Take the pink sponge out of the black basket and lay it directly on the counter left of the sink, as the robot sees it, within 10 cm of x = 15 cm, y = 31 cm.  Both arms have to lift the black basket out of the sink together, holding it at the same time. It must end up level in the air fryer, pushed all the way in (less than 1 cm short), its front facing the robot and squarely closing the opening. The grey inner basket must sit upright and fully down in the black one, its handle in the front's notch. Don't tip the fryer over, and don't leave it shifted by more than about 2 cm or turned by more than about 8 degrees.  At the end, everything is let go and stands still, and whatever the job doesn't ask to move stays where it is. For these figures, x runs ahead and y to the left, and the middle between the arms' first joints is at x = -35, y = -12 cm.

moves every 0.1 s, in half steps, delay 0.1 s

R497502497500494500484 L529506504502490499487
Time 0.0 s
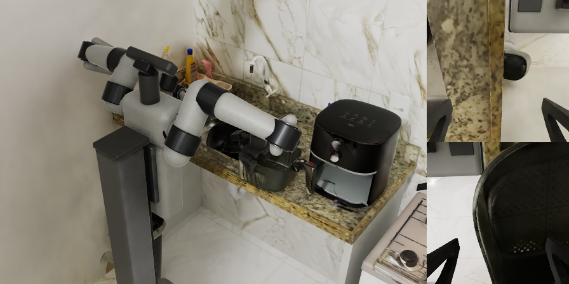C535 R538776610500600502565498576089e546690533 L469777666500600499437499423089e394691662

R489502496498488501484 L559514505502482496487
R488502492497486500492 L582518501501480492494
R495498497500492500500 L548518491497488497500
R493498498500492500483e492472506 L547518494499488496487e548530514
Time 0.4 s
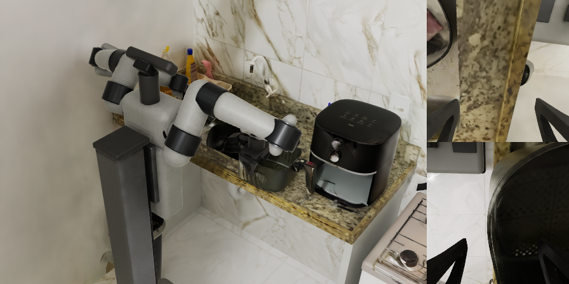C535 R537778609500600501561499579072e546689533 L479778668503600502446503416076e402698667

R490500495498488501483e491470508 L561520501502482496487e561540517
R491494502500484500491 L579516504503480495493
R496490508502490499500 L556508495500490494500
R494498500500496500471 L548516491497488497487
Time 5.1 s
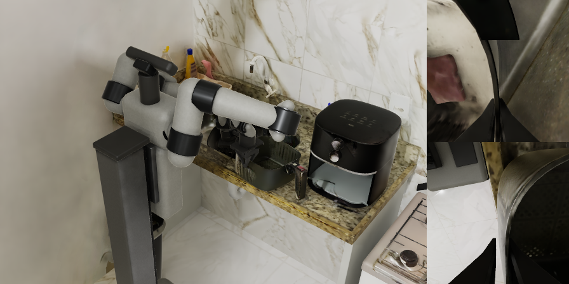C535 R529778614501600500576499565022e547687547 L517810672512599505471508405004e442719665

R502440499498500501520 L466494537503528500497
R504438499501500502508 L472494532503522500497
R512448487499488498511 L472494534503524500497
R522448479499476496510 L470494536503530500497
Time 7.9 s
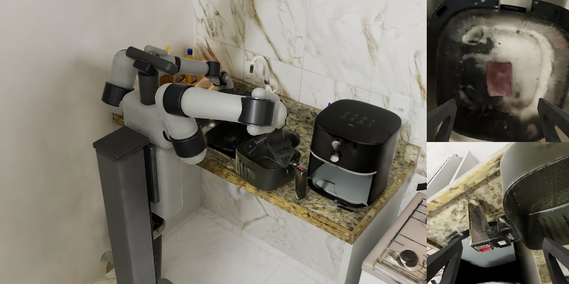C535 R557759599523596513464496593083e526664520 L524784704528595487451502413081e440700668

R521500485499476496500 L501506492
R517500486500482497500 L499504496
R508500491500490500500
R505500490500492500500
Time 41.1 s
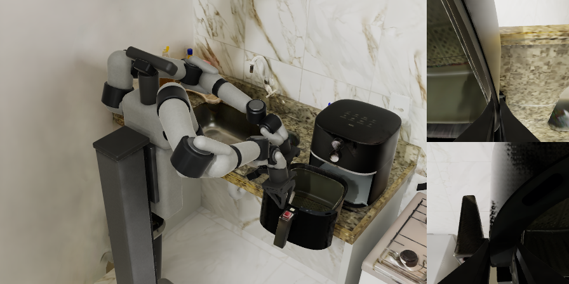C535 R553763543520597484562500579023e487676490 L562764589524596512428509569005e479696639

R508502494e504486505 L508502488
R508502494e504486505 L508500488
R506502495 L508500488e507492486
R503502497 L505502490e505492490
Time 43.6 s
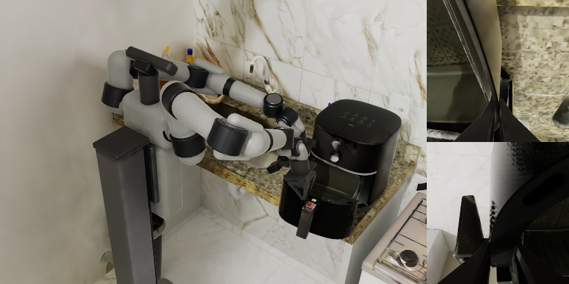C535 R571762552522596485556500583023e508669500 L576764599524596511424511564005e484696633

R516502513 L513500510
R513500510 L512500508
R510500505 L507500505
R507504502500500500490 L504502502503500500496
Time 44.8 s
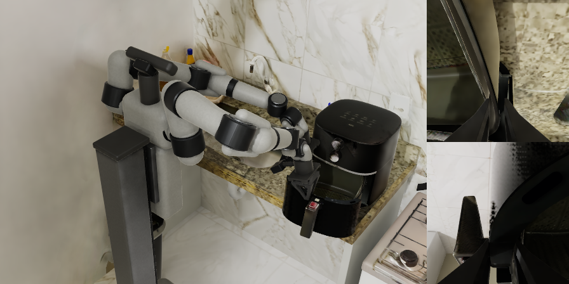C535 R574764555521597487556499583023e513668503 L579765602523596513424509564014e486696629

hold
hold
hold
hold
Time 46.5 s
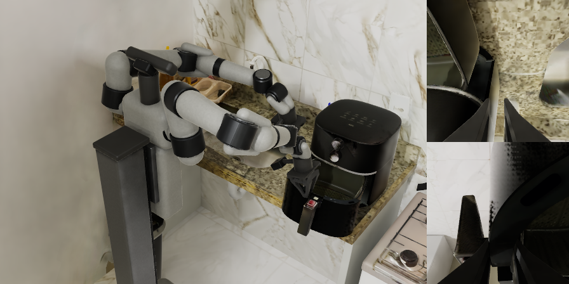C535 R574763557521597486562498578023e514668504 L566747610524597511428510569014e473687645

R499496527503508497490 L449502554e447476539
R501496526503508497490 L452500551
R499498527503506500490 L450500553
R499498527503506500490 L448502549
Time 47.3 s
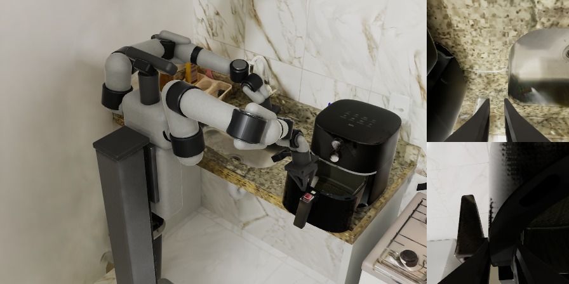C535 R573763564520597484570497571023e519667509 L548748628523596512427509568014e455681658

R501498504 L474502519
R500498506 L480502520
R500498506 L483502514
R501498504 L486502509
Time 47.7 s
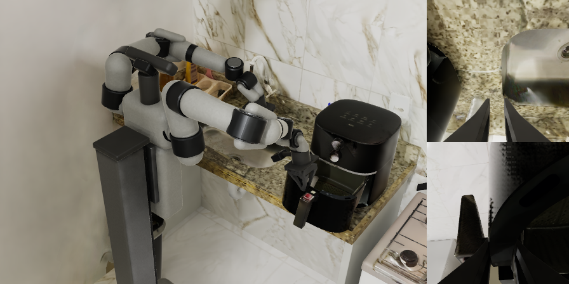C535 R573763564520597484570497571023e519667509 L544748631524596512427509568014e451680660

L488502507
L490502506
L491502508
L492500506
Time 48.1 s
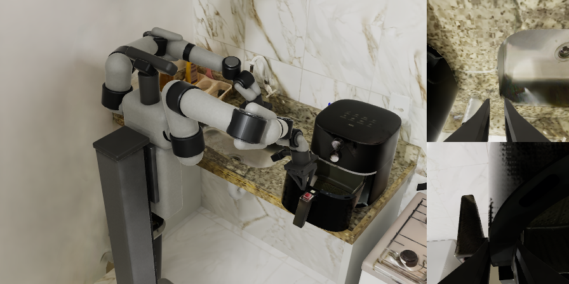C535 R573762565520597485570497572023e519667509 L542748633523596512427509568014e448680661

L491500505
L494500502
hold
hold
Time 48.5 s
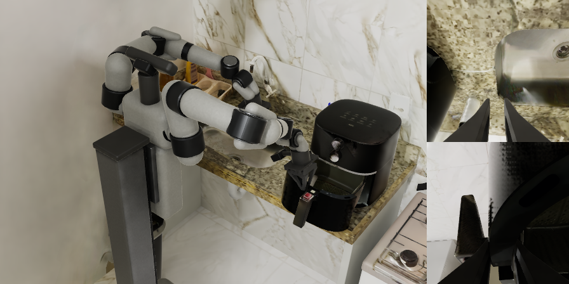C535 R573762565520597485570497572023e520667509 L541748634523596512427509568014e447679661

hold
R506500516502502499490
R511498532502506499490
R517498538
R517498533
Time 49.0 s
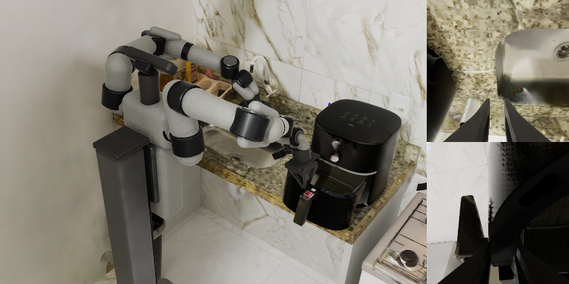C535 R574763568520597485572496570023e522667511 L540748634523596512427509568014e447679661

R517498523
R513498512
R512498511
R512498511
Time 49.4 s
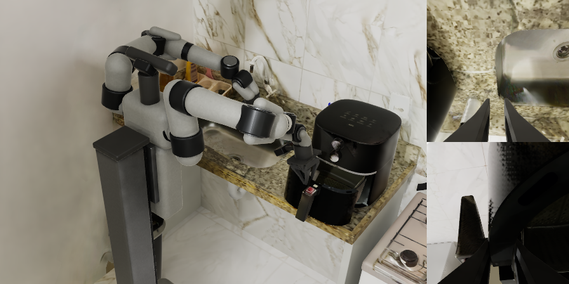C535 R576763572520597486571496570023e525667515 L540748634523596512427509568014e447679661

R513498512
R512498511
R511498509
R512498511
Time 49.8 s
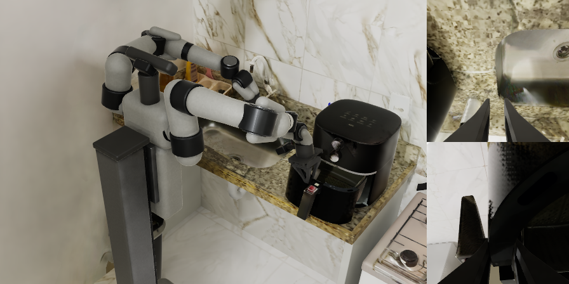C535 R578763574520597485571496570023e527667516 L540748634523596512427509568014e447679661

R511498509
R508498506
R504498505
R504498502
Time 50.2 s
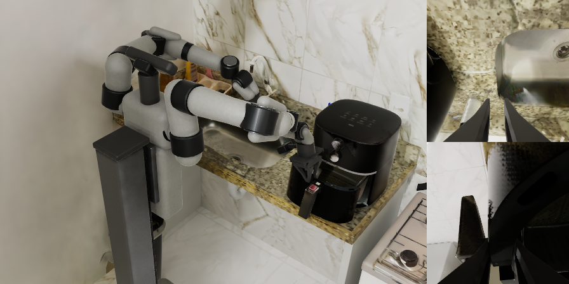C535 R579763575520597485572496570023e528668517 L540748634523596512427509568014e447679661

R504498502
R504498502
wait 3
R500506500
R500516500
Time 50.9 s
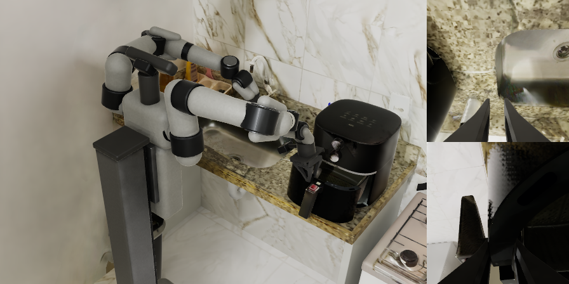C535 R579763575520597485572496570023e528668518 L540748634523596512427509568014e447679661

R500514500500500500519
R499510498498500501519
R497508497498500501516
R486518486495500507500
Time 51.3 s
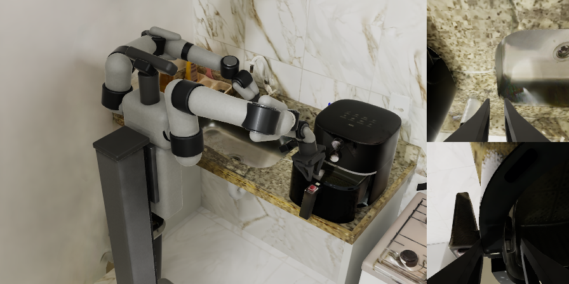C535 R581762578523596487571492570039e529668518 L540748634523596512427509568014e447679661

R484520484495500507500
R484518484495502507500
R487516485495502507500
R478482490496496501511
R475444495498490494511
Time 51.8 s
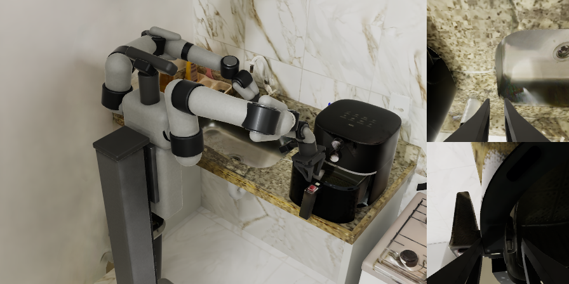C535 R581762577523596487571492570040e529668519 L540748634523596512427509568014e447679661

R481448496501482483510
R491476486502476477505
R485504476500476479505
R489500481501476476500
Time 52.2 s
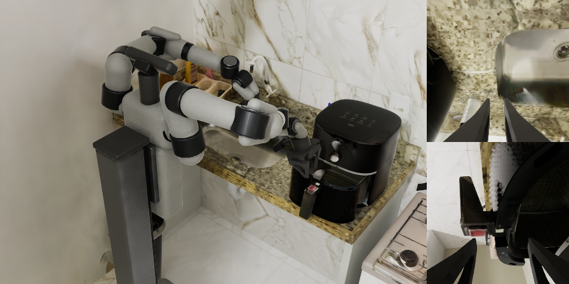C535 R578755574537592489559486579053e521666511 L540748634523596512427509568014e447679661

R494494487502474475505
R490498485501474476500
R490500482501474476505
R490498485503474476500
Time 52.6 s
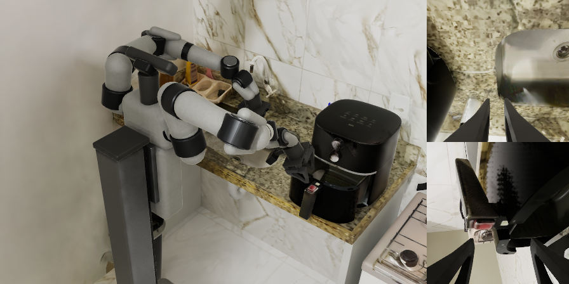C535 R577755571555584498539477589058e513669503 L540748634523596512427509568014e447679661

R491496484503474476505
R489498483502474475500
R490498485502476475505
R490500485502476477500e463498487
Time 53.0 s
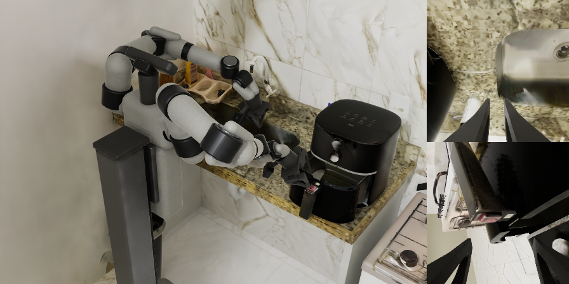C535 R576755567568573509518472594063e504672497 L540748634523596512427509568014e447679661

R490498485503474476505e469488495
R482512476499476480500
R481518469497478481505
R493504477501476476500
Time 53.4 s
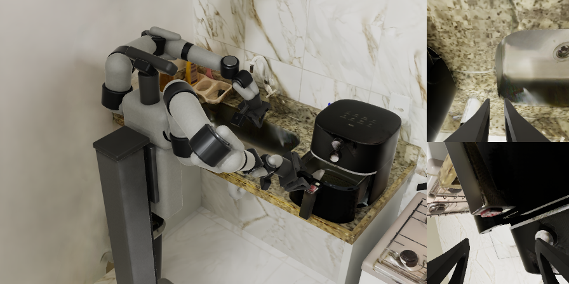C535 R574754565577558526490470595068e497671495 L540748634523596512427509568014e447679661

R495504478502476475500e514484514
R492508481501476476500e534478521
R492516481498476479505
R491520484498474479505
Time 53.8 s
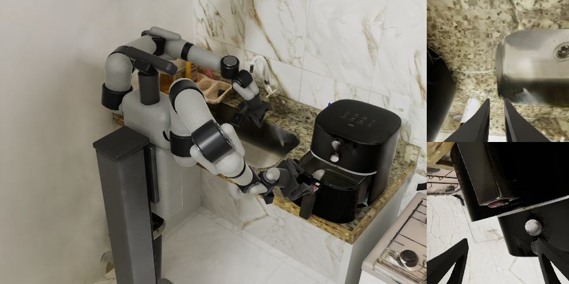C535 R574753561581541541468473591071e500670497 L540748634523596512427509568014e447679661

R495518491499474477505
R495520497499472477500
R492532496498472479500
R495536497498472479500
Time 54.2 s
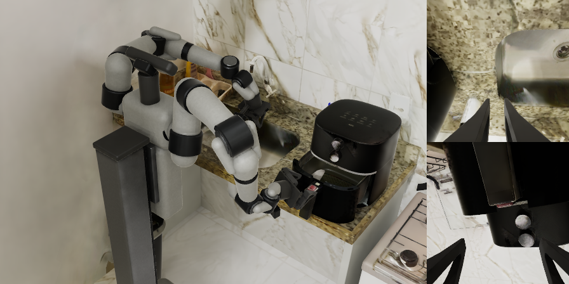C535 R574755559580528554450480584076e511670502 L540748634523596512427509568014e447679661

R498548504499470480500
R502554509500470479500
R507562518499474480500
R514558522500480484500e543582524
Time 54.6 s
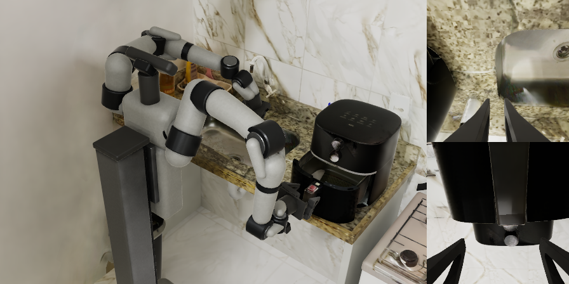C535 R576762559569511571429494570076e533683516 L540748634523596512427509568014e447679661

R508548509498488491500
R504540492494498500500
R511528491494504502500
R516512510
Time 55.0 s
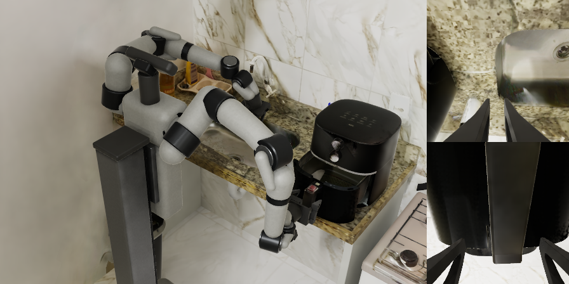C535 R578769563563507577423499564076e538694519 L540748634523596512427509568014e447679661

R511510517
R509510511
R509508511
R508506509
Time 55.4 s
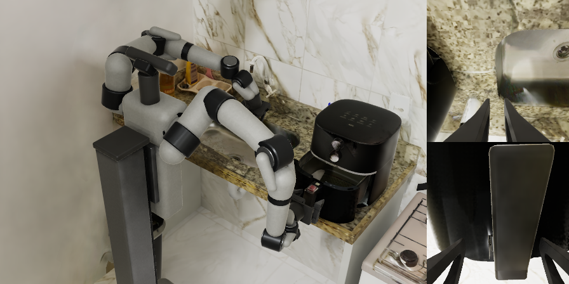C535 R581771565564507577423499564076e539695520 L540748634523596512427509568014e447679661

R506508508
R509506508500500500500
R508506506
R504506502e498504491
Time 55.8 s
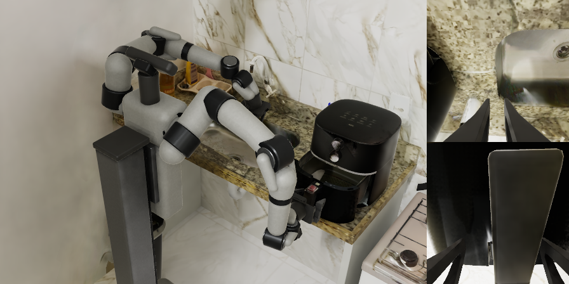C535 R582771567563507577423499564076e539696520 L540748634523596512427509568014e447679661

R500504500e497502490
R494508492
R494512487
R498506494
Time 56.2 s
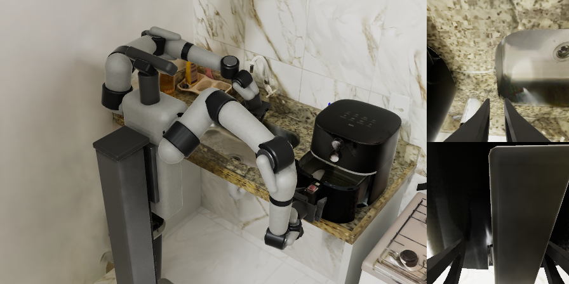C535 R583771568563506578422500563076e539697519 L540748634523596512427509568014e447679661

hold
hold
hold
hold
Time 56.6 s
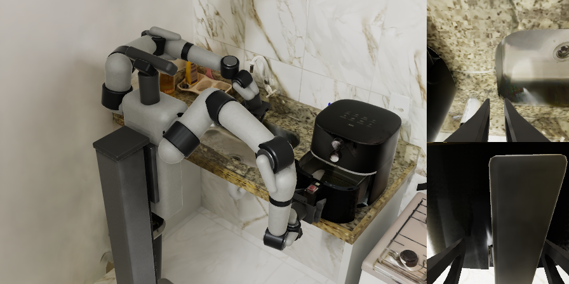C535 R583772567563507577423499564076e539697519 L540748634523596512427509568014e447679661

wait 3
R498498507
R499496517
R504494523
R511488525
R516488526
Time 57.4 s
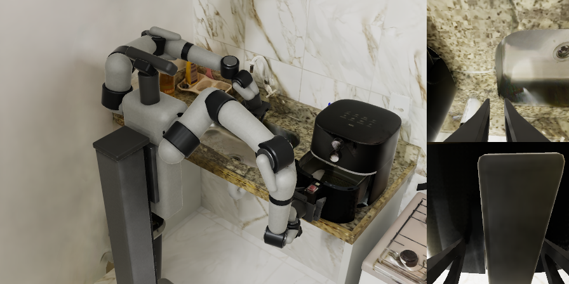C535 R583772569564508577423500564076e539696519 L540748634523596512427509568014e447679661

R520486527
R527480535
R529476541
R534472553507500496500
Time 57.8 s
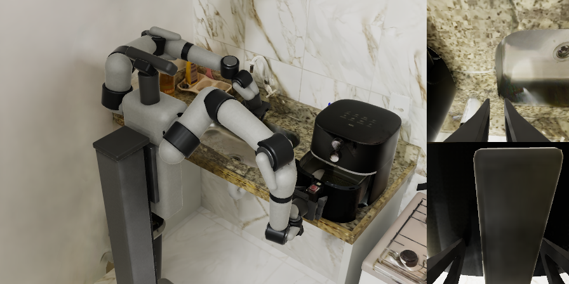C535 R584772570563511577423500564076e539694519 L540748634523596512427509568014e447679661

R535470554507500496500
R531468550509500495500
R521474537505498496500
R521476534506498498500
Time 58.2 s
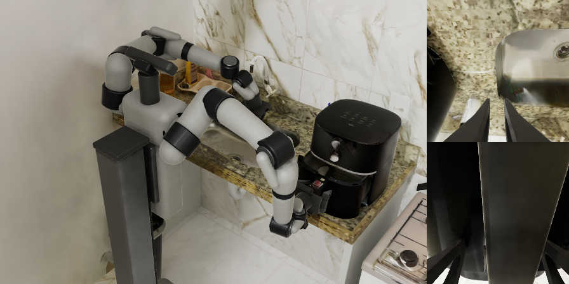C535 R589770575564510576423500564076e539693520 L540748634523596512427509568014e447679661

R523474533506498498500
R516478528506498498500
R513480528505498496500
R516480528505498496500
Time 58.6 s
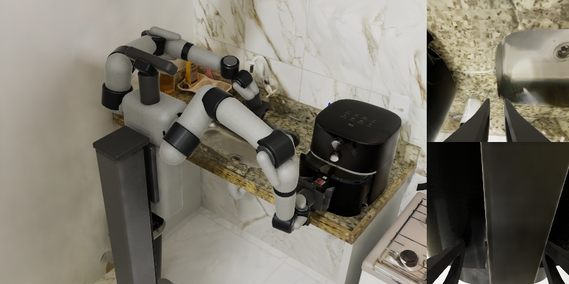C535 R591768578564510576423500564076e539692520 L540748634523596512427509568014e447679661

R516478528505498496500
R517478533506498498500
R518478534506498498500
R515480530506498498500
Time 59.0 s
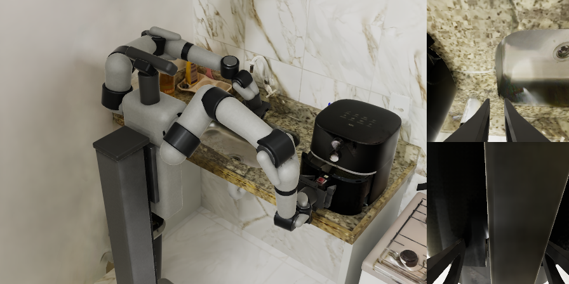C535 R593768579564510576424500564076e539692520 L540748634523596512427509568014e447679661

R511482525506498498500
R511482525506498498500
R509484524506498498500
R508484525506498498500
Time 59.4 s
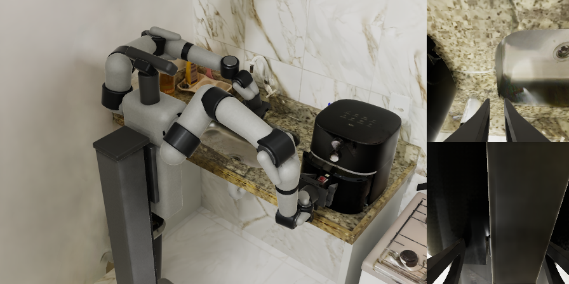C535 R594767580564510576424500564076e540691520 L540748634523596512427509568014e447679661

R507486523505498496500
R505486522505496496500
R500500500500500500500
R500500500
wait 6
R502498506
R506496513
R508496519
R509496524
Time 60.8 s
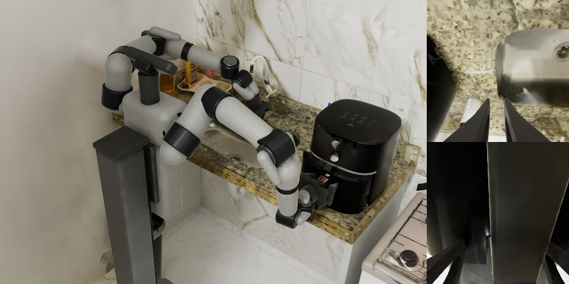C535 R594767581564510576424500564076e540691520 L540748634523596512427509568014e447679661

R517492533e506504508
R517492538e508506509
R514492535
R520490549e507508512
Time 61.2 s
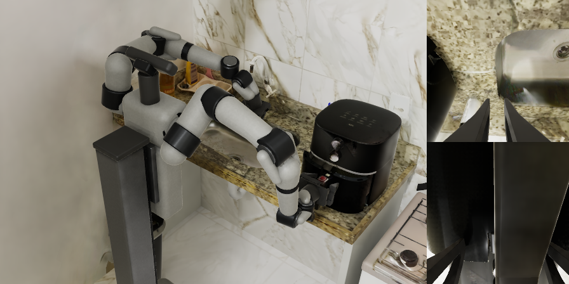C535 R595767580564512576424501565077e539691520 L540748634523596512427509568014e447679661

R516488544
R505492525
R505496522
R507496523
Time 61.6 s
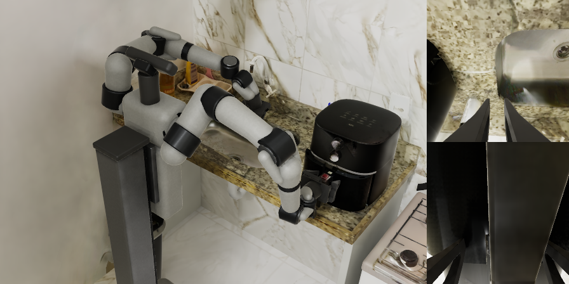C535 R597767584564511576424501565077e540691521 L540748634523597512427509568014e447679661

R507496523
R508496528e506508508
R509496526
R506498526
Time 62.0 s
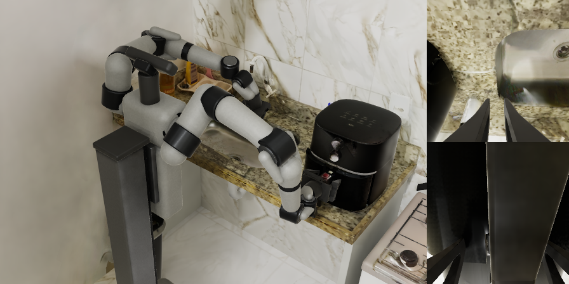C535 R598766585564511576424501565077e540692521 L540748634523596512427509568014e447679661

R504498523
R504498520
R502498521
R502498521
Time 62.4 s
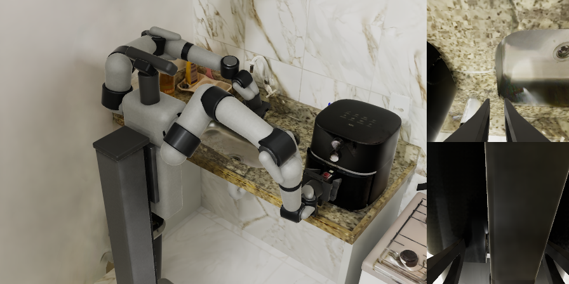C535 R598766586565511576424501565077e541692522 L540748634523596512427509568014e447679661

R504498523
R505500525
R505500525
R509500526e506510510
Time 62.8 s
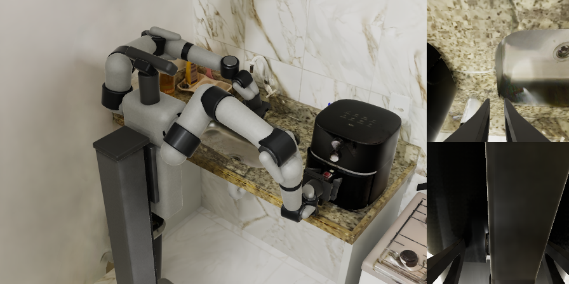C535 R599766586564511576424501565077e541692522 L540748634523596512427509568014e447679661

R508500528e506510510
R508500528
R513498534e507512512
R507496533
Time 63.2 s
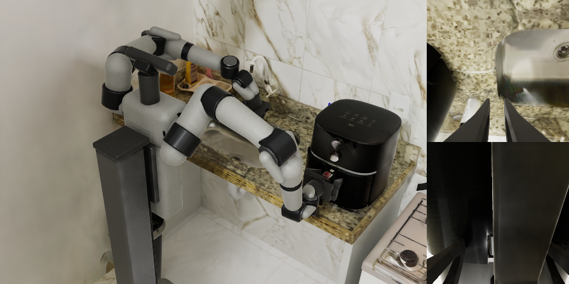C535 R600767587565511576424501565077e541692522 L540748634523596512427509568014e447679661

R503500519
R502500521
R500500500500500500500
hold
R498500501
R497498500
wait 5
R481498477
R461498454
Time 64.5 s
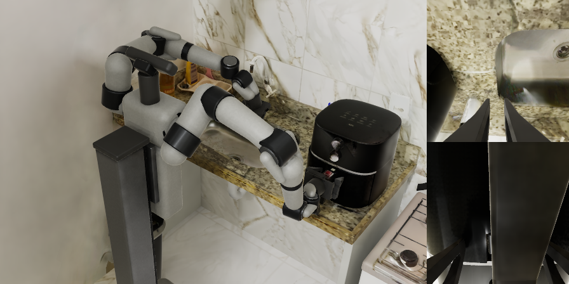C535 R600766588565510576424501565077e541693523 L540748634523597512427509568014e447679661

R463504447
R467496449
R462492451
R464492452
